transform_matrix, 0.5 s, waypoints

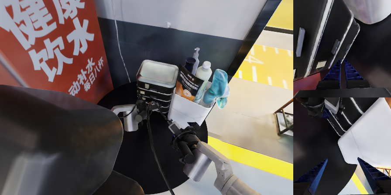R 439 -204 151, 67 34 -66, 72 -50 48, 99. L 554 36 66, 72 -6 -69, -62 -51 -60, 14. Camera 55 -162 895, 56 22 -80, 37 -93 0
right matrix: 0.172 0.721 0.671 0.439 0.796 -0.503 0.337 -0.204 0.580 0.476 -0.661 0.151; gripper: 0.099
left matrix: 0.317 -0.619 0.719 0.554 -0.859 -0.509 -0.060 0.036 0.403 -0.598 -0.692 0.066; gripper: 0.014

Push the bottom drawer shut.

right matrix: 0.171 0.721 0.671 0.439 0.797 -0.502 0.336 -0.204 0.579 0.478 -0.661 0.151; gripper: 0.100
left matrix: 0.309 -0.621 0.720 0.488 -0.858 -0.508 -0.070 0.059 0.409 -0.597 -0.690 0.095; gripper: 0.078
